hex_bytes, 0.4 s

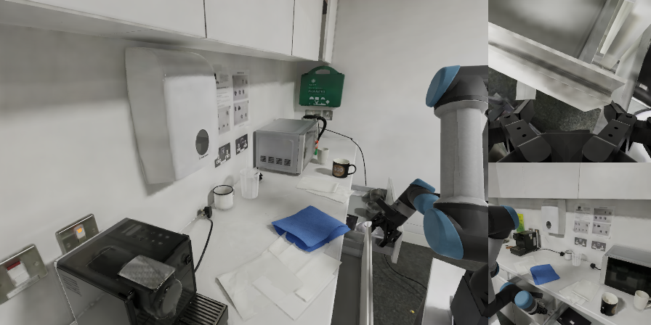R 548 673 834, -50 86 2, 2 -1 100, 85. Camera 576, -1 35 94, 100 2 0

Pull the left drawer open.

72478177781171D80A005
